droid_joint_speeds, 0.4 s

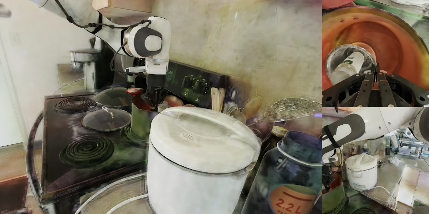R joints 5 28 10 -87 -7 115 92, 678 149 99, 0 -1 -100, -97 -24 0, 4. Camera 352 -399 392, 50 77 -39, 85 -52 8

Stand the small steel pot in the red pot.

[0.00, 0.00, 0.00, 0.01, 0.00, 0.00, 0.00, 1.00]
